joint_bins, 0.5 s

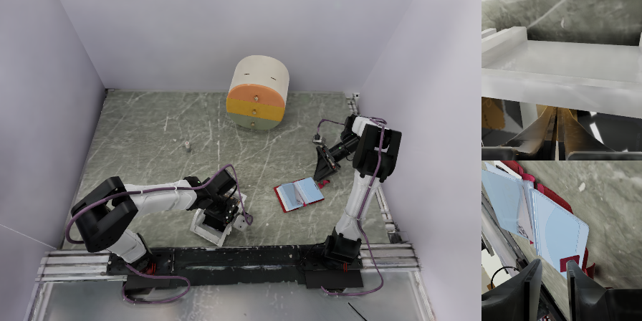R joints -17 134 94 -88 -39 -50, 289 -303 37, -27 74 -61, 21 -58 -79, 23. L joints -55 88 44 -24 14 65, 166 46 25, 1 -44 -90, -84 49 -25, 0. Camera -175 35 938, 51 -5 -86, -3 -100 4

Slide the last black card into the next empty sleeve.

128 128 128 128 128 128 66 122 110 132 99 128 120 62
